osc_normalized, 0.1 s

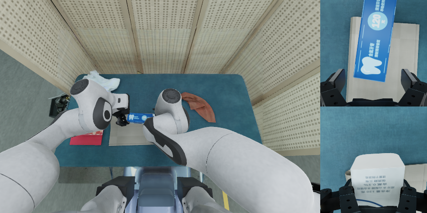R 442 -18 146, 0 14 -99, -100 4 0, 48. L 444 155 208, 1 -25 -97, -99 -10 2, 75. Camera 234 -24 877, 37 0 -93, 1 -100 1

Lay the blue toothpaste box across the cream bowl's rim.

[0.001, 0.013, 0.006, 0.001, 0.000, 0.005, 0.80, 0.002, -0.028, 0.005, -0.007, -0.003, -0.019, -0.85]
